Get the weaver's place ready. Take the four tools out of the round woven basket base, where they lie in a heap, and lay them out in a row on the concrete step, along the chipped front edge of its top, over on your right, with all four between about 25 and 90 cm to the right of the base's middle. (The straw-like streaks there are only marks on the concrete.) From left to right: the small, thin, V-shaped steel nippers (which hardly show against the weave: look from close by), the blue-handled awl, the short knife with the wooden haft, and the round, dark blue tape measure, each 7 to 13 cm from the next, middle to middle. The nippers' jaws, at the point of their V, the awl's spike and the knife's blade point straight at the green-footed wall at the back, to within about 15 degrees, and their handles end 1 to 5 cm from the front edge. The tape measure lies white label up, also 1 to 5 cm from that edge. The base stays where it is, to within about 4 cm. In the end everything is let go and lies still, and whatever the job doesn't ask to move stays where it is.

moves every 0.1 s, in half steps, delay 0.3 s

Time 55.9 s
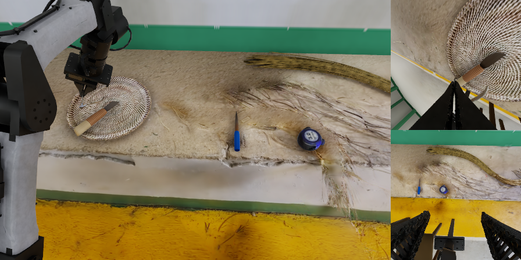C554 R595580328501587550600502495094 L423632374450586497586550503004

L501484502
L502492503
L501498504
L502500506
L499498506
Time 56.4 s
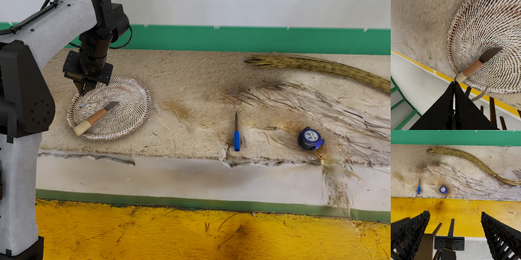C554 R595580328501587550600502495094 L424629372450587497587550501004

L499500506
hold
hold
hold
hold
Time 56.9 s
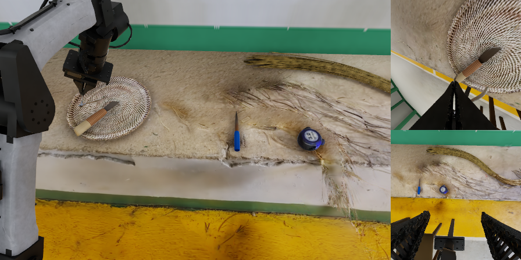C554 R595580328501587550600502495094 L425629373451587498587549501004

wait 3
L510502500496510498500
L520504497492518496500
L541508492483536490500
L562512486475550486500
L577514480468564481500
L582516476464570479500
L581518475463574478500
L581518475463576478500
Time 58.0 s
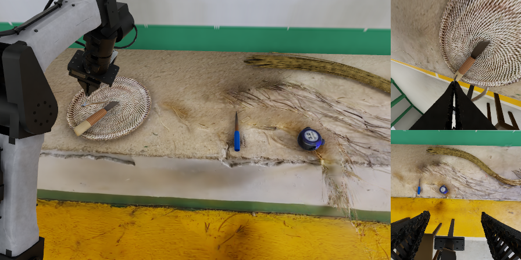C554 R595580328501587550600502495094 L430629372454589499588545483004

L582520473465580476500
L584520472466580478500
L585522474468582477500
L585522474469582476500
L584524475472584476500
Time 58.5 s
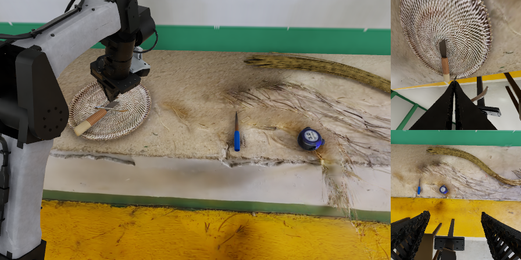C554 R595580328501587550600502495094 L445631369465594499574527438004

L585526477472584476500
L586528475475584476500
L588530474475584476500
L589532476478586474500
L590536477478586474500
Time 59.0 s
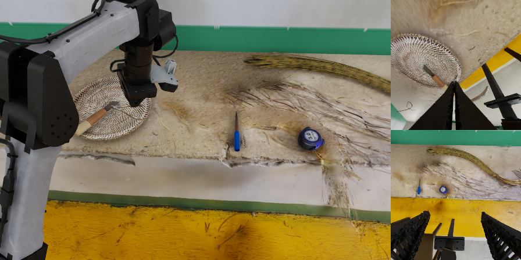C554 R595580328501587550600502495094 L459633365476597499536507407004

L590538477481586474500
L590542477482586476500
L590546477484586475500
L593550478484586475500
L593556478485588476500
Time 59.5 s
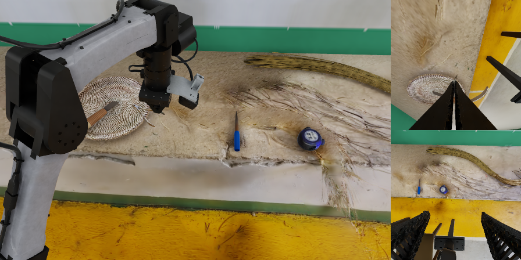C554 R595580328501587550600502495094 L475634362489599499485497401004

L592560476488588477500
L591564475488588477500
L591564475490588477500
L586570475493586478500
L585574477495584476500
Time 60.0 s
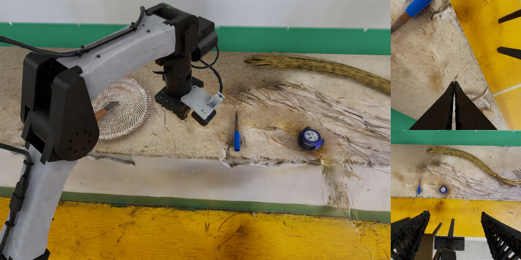C554 R595580328501587550600502495094 L490636358502600498437499422004

L570578477492562483500
L558588477487540492500
L537594480484522502500
L527588482485514504500
L516570485487508502500
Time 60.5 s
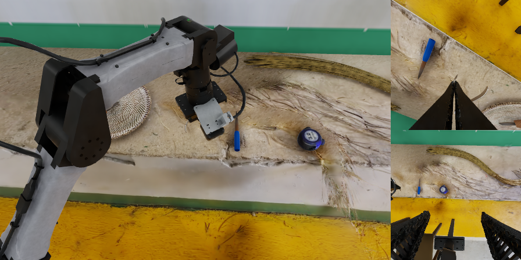C554 R595580328501587550600502495094 L505641356513599497409510459004

L513560488488506501500
L512556489488504501500
L510560487487504502500
L509554486487504502500
L509550486488502501500
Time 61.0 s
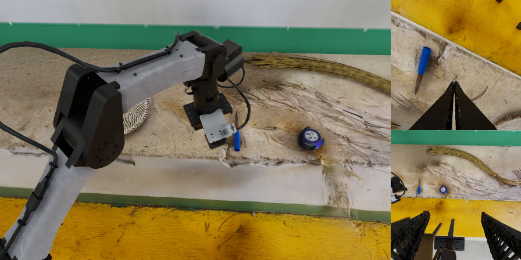C554 R595580328501587550600502495094 L508648355511599493407508465004

L508544484488502501500
L508544484488502501500
L507544482488502501500
L507544482488502501500
L506540485488502501500
L503530488491502502500
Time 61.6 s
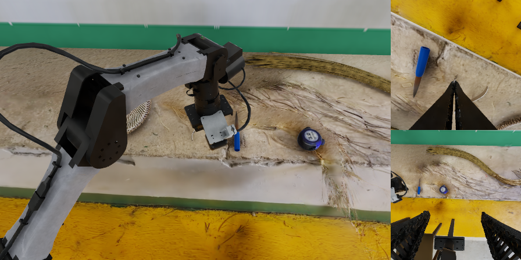C554 R595580328501587550600502495094 L508650355510599493406507466004

L501514492
hold
hold
L502498499499500498518
L502498499499500498518
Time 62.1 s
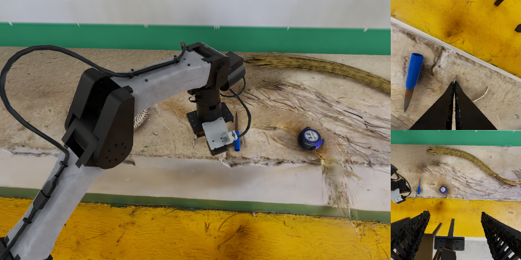C554 R595580328501587550600502495094 L509656354510599488406505466004

L499498498500500500512
L496500498
L497494500
L497488502503500500500
L498468504505500496500
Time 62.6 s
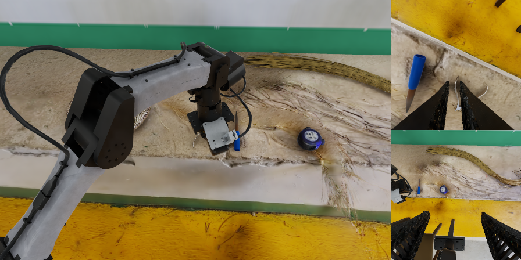C554 R595580328501587550600502495094 L510656353511599488406506467021

L498448504508498494500
L499406506514498489500
L499364506521498482500
L466338511524492479500
L432334513526484481500
L409376518525462484505
L400422530525440484505
L400460537524424485506
L410474543527416482500
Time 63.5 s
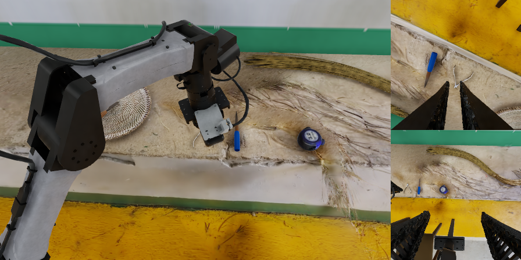C554 R595580328501587550600502495094 L505637351518598495407516466022

L416470551530414477506
L415462553532410473505
L415454556532410469506
L414454559532410466500
L415456556531412464506
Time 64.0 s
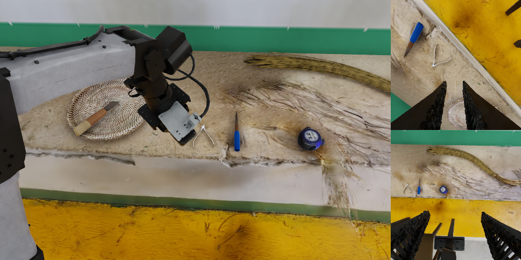C554 R595580328501587550600502495094 L484635350522597508428522434032

L412460553530414463505
L412458553529414458506
L411456551529416456500
L411456551528418451500
L416454548529422448500
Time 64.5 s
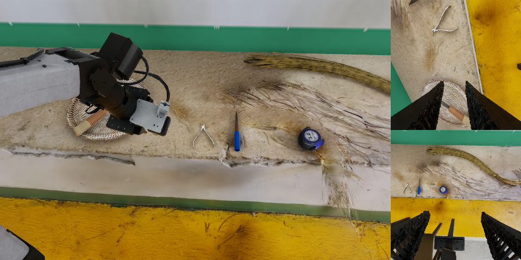C554 R595580328501587550600502495094 L466635353527592528472536411041

L419456548527426445500
L420456547527428442500
L419458545526432441500
L420460543525434439500
L420462543523436438500
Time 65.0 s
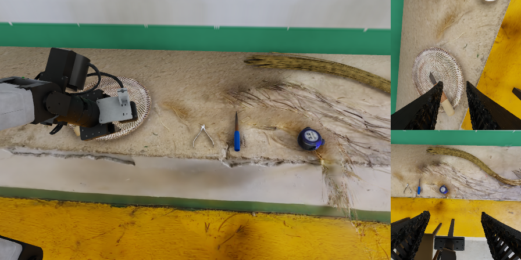C554 R595580328501587550600502495094 L448636355527585546520542411043

L421462541522440436500
L432460539521448442500
L442460539522456449500
L458464534519468458500
L466474528516474465500
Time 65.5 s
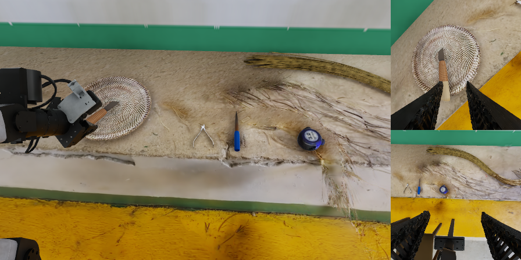C554 R595580328501587550600502495094 L430639357530575559566529431043

L478478521515482476500
L488478517514488485500
L492474519514492492500
L489474518514492495500
L488476517512492496500
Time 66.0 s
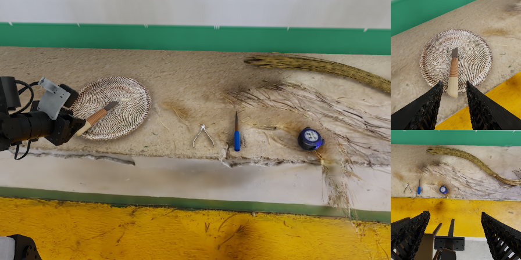C554 R595580328501587550600502495094 L422639360533566568584513447043

L488478517512492496500
L488480514510494497500
L493484510509496498500
L496488505506498501500
L500492503
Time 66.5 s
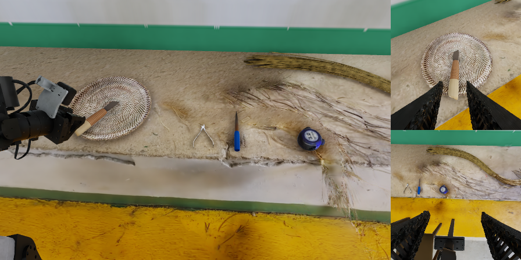C554 R595580328501587550600502495094 L422637361534563570585511449043

L500494500
L500494500
L500494500
L500496500
L500496500
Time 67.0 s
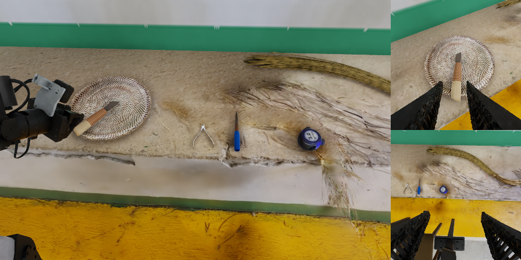C554 R595580328501587550600502495094 L421636362533561572586512451043

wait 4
L506520508494502499500
L512540516490504497500
L514558525484504495500
L518562531484506495500
L514538535492504496500
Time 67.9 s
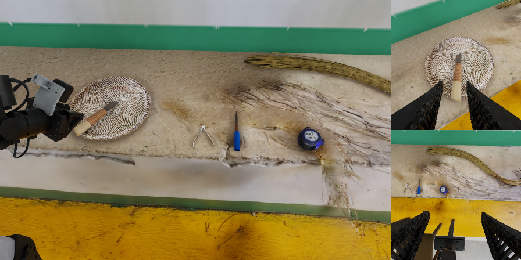C554 R595580328501587550600502495094 L421636362533561572586512451043

L512522536496504498500
L511518534498504497500
L510520533496504498500
L508522527
L510520523496502498500
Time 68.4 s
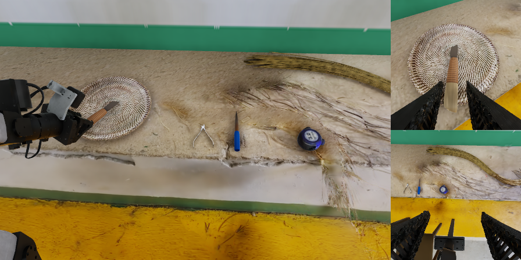C554 R595580328501587550600502495094 L424646364537567565585505447043

L510518523496502498500
L509518526
L508518524496502498500
L506518521
L504514519
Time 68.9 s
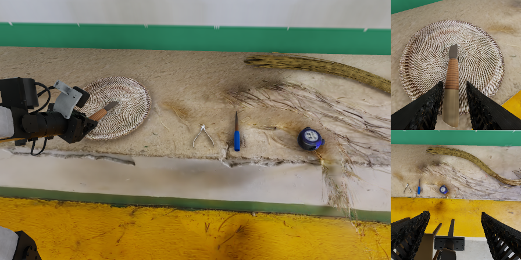C554 R595580328501587550600502495094 L425650366538568562584503446043

L504510515
L504508515
L504506515
L504506515
L504506512
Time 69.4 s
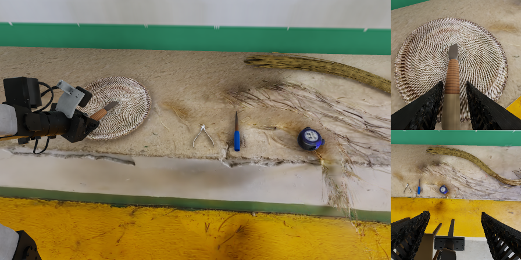C554 R595580328501587550600502495094 L426651367539569561584502445043

L502504506
hold
hold
hold
hold
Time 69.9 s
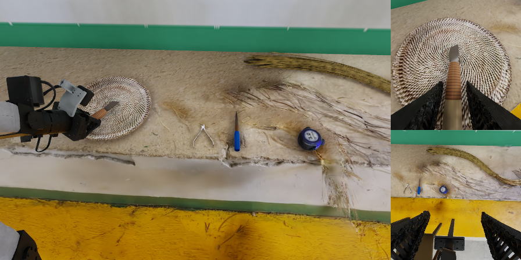C554 R595580328501587550600502495094 L426652369539569561583501445043

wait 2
L500500500499500498495
L500500500499500498495
L500500500499500498490
L500500497499500498490
L500502497497500500490
L500500497498500501490
L500500497498500501490
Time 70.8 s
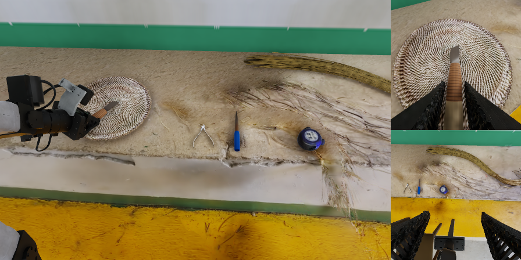C554 R595580328501587550600502495094 L426652370539569561584501445034

L500502497497500500490
L500502497497500500490
L500502497497500500495
L502502496500500500495
L500502497500500500495
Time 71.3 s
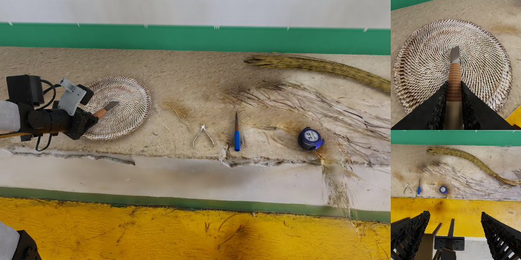C554 R595580328501587550600502495094 L426652370539569561584501445023

L500502497500500500505
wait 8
L500482497506500501500
L500462497511500502500
L500426497521500504500
L500390503531500504500
L499382508535500506500
L499398508531500504500
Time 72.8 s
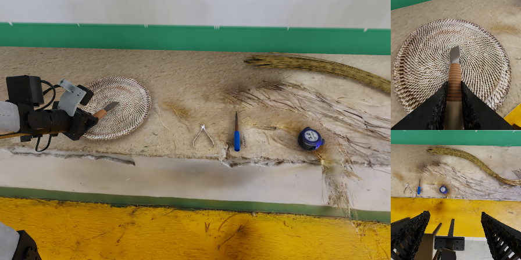C554 R595580328501587550600502495094 L426652369539569561584501445023

L500442500517500502500
L502472499508500501500
L502484499
L500484500
L500482500
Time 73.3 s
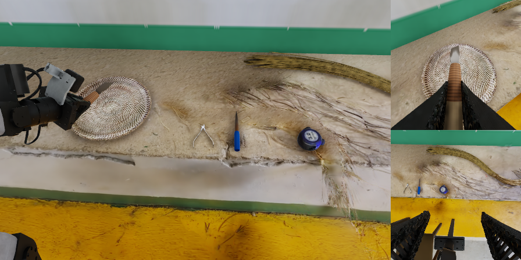C554 R595580328501587550600502495094 L426635370537559572583512446023

L500482500506502501500
L500482500
L501484502
L500492500
hold
hold
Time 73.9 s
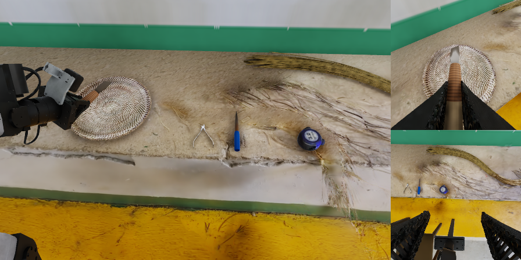C554 R595580328501587550600502495094 L426634370537558572583513446023

hold
hold
hold
hold
hold
L520492500503498500500
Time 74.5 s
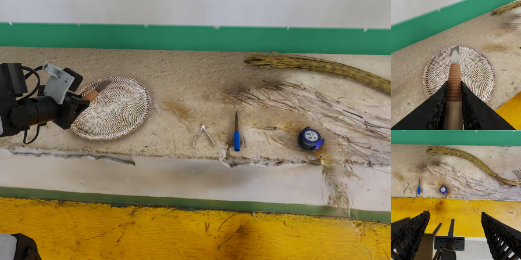C554 R595580328501587550600502495094 L426633370538558572583513446023

L540484500504494499500
L578492497500488497500
L602502499496480495500
L617512503494470492500
L618516507493462490500
L616514511494454489500
L612516516494450489500
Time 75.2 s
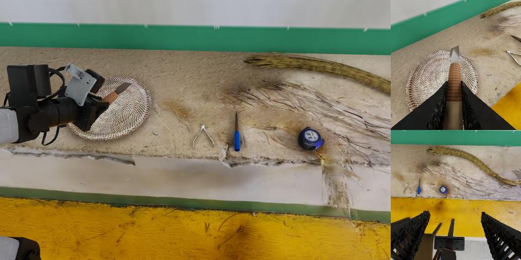C554 R595580328501587550600502495094 L440633367541558570581512442023

L612514523494448489500
L616498535500446487500
L620490537504446485500
L620498530502448486500
L617510523499448488500
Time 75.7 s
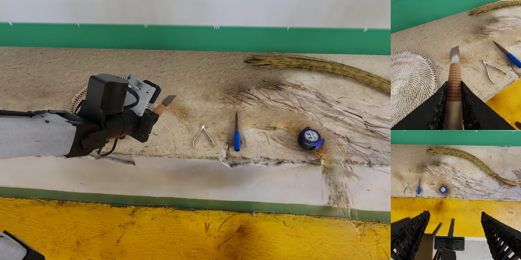C554 R595580328501587550600502495094 L474638361537563568586504449023

L615518517497448490500
L615520514498450491500
L616524511497450492500
L614530509498452494500
L613536508498452494500
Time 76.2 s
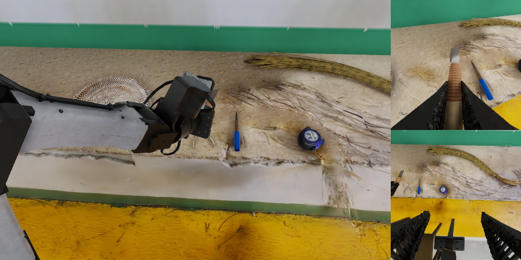C554 R595580328501587550600502495094 L506637362531561573593496464023

L598546504499454498500
L585552504498456501500
L558558504500460503500
L539560506500464507500
L514564505501472512500
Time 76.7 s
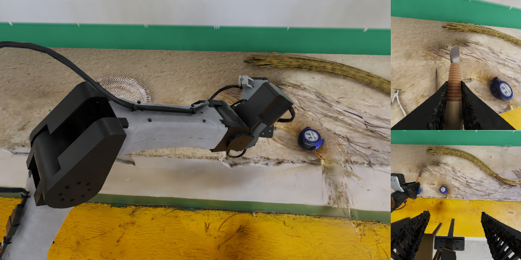C554 R595580328501587550600502495094 L535638361526561575597486478023

L503566508502478513500
L489566506504482515500
L486560508507484512500
L483554508508486511500
L486548508507486510500
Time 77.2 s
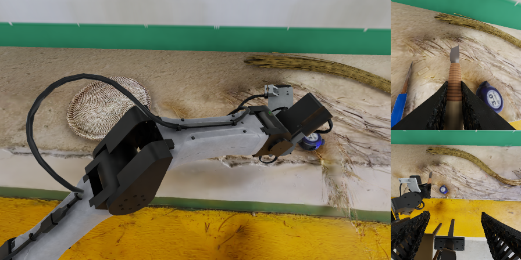C554 R595580328501587550600502495094 L550644360520563575598483489023

L486546508509488508500
L486548508509488508500
L486540508509488508500
L487538510509488508500
L487538510509488508500
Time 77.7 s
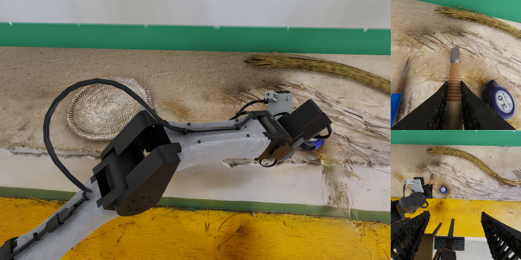C554 R595580328501587550600502495094 L550649360517564575598485490023

L487536510508488507500
L487532510509488506500
L487530510509488506500
L489524508509488506500
L493512508508490504500
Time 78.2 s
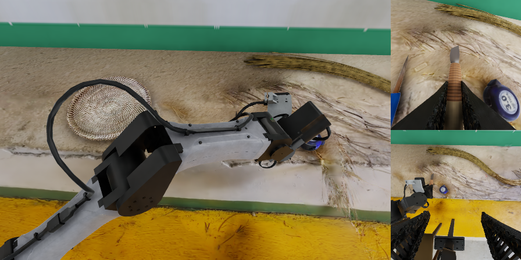C554 R595580328501587550600502495094 L549651360516565574599486490023

L498498507506494501500
L495498506
L494498505
L495498504
L497500502
